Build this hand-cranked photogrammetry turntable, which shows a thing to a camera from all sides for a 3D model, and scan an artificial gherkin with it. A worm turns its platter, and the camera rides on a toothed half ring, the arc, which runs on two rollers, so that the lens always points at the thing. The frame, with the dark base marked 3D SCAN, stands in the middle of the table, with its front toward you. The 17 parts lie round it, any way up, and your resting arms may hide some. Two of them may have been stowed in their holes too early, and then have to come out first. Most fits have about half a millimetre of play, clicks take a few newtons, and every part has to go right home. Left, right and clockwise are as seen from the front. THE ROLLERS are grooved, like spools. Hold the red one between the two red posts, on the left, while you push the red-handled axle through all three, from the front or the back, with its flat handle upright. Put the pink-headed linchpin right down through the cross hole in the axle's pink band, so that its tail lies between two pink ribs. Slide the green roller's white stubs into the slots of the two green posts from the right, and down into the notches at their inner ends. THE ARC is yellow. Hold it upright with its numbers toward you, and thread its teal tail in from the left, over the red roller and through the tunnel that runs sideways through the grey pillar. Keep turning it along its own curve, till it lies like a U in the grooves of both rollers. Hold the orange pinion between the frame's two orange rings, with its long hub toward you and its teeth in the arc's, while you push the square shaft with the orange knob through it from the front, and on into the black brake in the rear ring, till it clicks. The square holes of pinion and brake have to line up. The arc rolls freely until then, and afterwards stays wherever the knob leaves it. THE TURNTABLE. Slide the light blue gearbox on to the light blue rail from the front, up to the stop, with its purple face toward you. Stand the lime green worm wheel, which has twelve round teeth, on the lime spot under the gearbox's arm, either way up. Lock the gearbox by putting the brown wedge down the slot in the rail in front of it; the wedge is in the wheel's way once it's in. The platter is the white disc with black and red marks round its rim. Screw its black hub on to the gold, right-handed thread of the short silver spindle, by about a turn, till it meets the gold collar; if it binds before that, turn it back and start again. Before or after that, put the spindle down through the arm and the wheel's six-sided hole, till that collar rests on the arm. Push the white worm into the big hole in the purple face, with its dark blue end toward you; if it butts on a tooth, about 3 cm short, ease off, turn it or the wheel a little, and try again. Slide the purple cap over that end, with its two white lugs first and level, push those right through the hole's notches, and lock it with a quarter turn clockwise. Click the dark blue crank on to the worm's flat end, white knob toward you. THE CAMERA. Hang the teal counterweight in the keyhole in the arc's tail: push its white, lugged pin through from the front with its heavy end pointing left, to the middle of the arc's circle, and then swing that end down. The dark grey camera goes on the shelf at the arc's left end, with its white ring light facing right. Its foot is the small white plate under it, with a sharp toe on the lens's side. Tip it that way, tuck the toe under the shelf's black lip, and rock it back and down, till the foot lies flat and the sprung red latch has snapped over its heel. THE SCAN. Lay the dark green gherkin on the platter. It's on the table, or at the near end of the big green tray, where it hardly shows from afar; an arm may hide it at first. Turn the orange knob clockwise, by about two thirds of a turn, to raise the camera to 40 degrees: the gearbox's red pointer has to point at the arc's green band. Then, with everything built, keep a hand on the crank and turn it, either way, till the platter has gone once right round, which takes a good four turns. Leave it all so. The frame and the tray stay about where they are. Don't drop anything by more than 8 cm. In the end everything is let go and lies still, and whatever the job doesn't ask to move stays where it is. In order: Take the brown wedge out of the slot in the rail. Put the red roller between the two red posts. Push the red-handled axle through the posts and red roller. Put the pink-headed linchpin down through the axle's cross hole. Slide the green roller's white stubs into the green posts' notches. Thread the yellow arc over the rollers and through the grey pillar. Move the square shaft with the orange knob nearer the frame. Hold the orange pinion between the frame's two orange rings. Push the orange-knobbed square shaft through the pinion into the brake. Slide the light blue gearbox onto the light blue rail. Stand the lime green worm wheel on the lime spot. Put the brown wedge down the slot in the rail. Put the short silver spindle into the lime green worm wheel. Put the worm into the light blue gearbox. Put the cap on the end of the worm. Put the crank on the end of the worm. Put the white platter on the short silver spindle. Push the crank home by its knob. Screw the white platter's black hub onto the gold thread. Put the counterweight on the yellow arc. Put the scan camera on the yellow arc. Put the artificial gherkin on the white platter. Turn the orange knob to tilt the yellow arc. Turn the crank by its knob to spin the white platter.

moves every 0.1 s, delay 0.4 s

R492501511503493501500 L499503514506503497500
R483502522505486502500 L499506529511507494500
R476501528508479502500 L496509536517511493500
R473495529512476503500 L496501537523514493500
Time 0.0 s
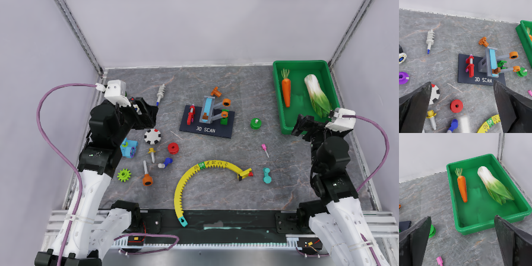C561 R585673359521504598597513479082 L450665367525526593594470483081

R471487523516473502500 L496494527527518496500
R469481519519472502500 L497486516532520498500
R470480512519471501500 L495484504533521501500
R471481507519471500500 L495490494533521505500
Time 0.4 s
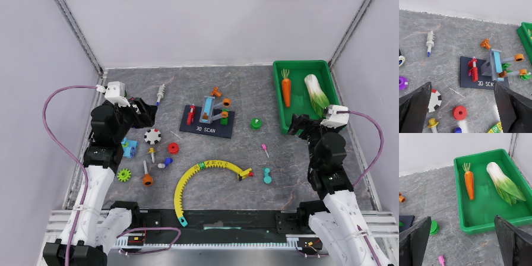C561 R581679366508507599599514491082 L446675375529523593592466480081

R473484500519471498500 L496495481531521509500
R474486495519471497500 L497499473530521512500
R479483493516478497500 L502492476524517511500
R482483490515480497500 L504493475521515512500
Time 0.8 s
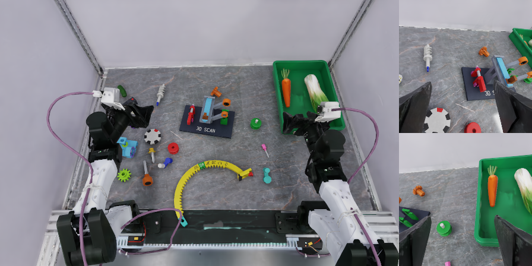C561 R575683371484500599597516516082 L442681380541504591587469462081

R485483488514483497500 L506493475518513512500
R489490489511485497500 L502502474514511511500
R491495490509487497500 L501507478511509510500
R492492491508490497500 L502503484509507508500
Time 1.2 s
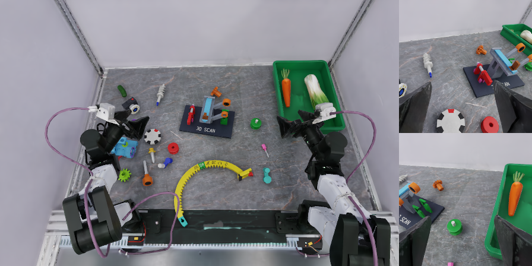C561 R569684371462492592591512539082 L440684374554490584582483445081

R493493491507491497500 L503500489507505505500
R495495490507491497500 L502497493505503503500
R496498490506492497500 L500497496502502502500
R497501490505492497500 L498499498
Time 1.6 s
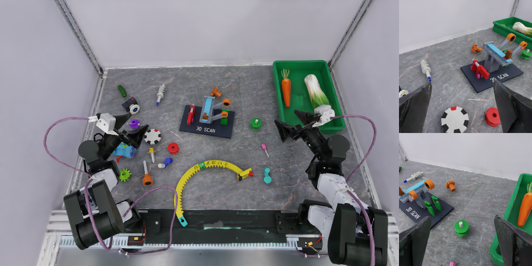C561 R567685369450488586586507551082 L440686368562486578578496437081

R495499490505492497500 L498500499
R496498491505492497500 L498499499
R497499492504494498500 L498499500
R498497494503496499500
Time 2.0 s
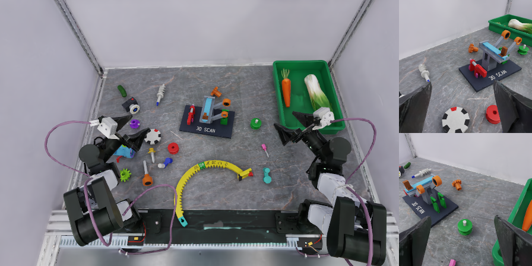C561 R566686366443487581582504558082 L441686366564485575576501435081

R499496496503498499500
R500495498
R501495499
R502496499
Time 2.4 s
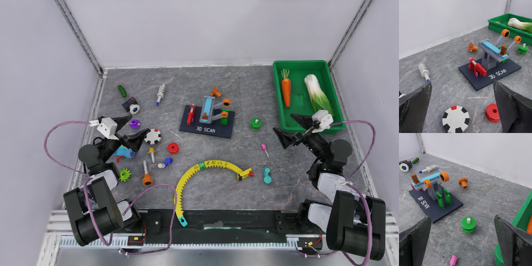C561 R564687364438486577578500563082 L440686366564485575576501435081

R502496499
R502496500
R502497500
R501498500
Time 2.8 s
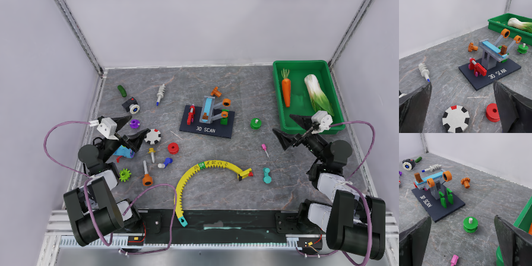C561 R564686364436486576577499564082 L440686366565486575576500435081

hold
hold
hold
hold
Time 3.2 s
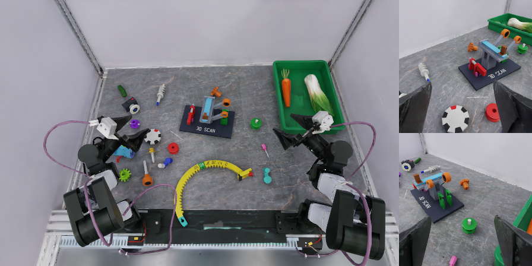C561 R564686364437485576577498563082 L440686366565486575576500435081

R496495510495502506460
R491490520491505511460
R488486532486508515460
R487482540484510516485
R489485545480514516490
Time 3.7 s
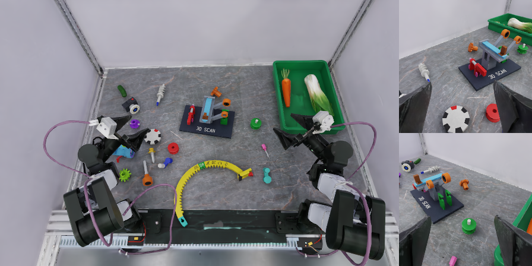C561 R565686364437485576577499563070 L440686366565486575576500435081

R488493547477515515500
R484498547474516514500
R481500546474516512500
R477502543474517509500
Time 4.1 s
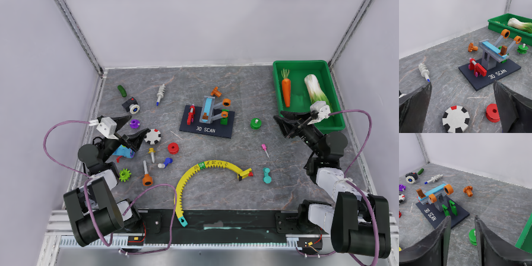C561 R559679372442485580579515560029 L440686366565486575576500435081

R475503540474517507500
R482506530479515504500
R480508526480515502500
R476510524481515500500
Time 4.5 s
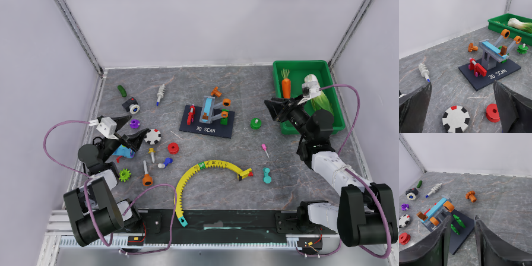C561 R551676384452496588581536546029 L440686366565486575576500435081

R474507521483512499500
R469506518484513497500
R470509515484514495500
R466509513485513494500
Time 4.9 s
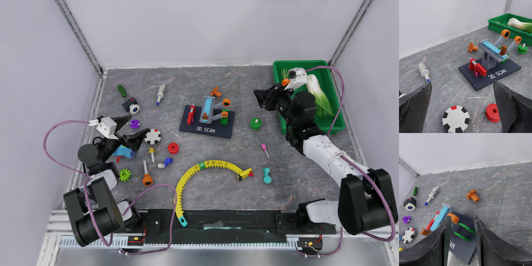C561 R543677393462512592584547528029 L440686366565486575576500435081

R464512509487513492500
R466515505488514490500
R465515502489514488500
R464516498491514487500
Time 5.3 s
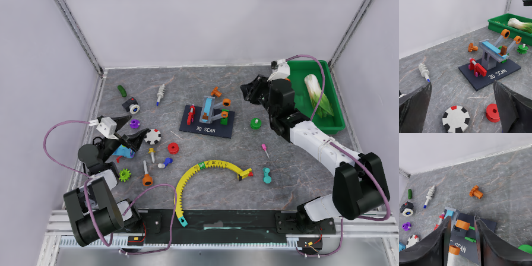C561 R531678398470525592586548515029 L440686366565486575576500435081

R466517494493514486500
R469519491495513485500
R470520487497513484500
R472520484500512483500
